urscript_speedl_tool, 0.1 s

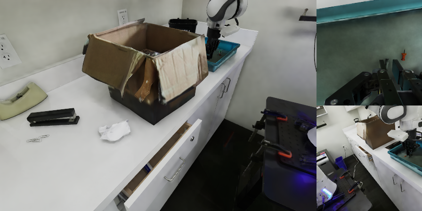R 299 402 919, 2 100 0, -74 1 -67, 18. Camera 439, -1 64 76, 100 1 0

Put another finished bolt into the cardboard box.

speedl(in_tool([0.000, 0.000, 0.000, 0.00, 0.00, 0.00]), a=5)
rq_move(204)
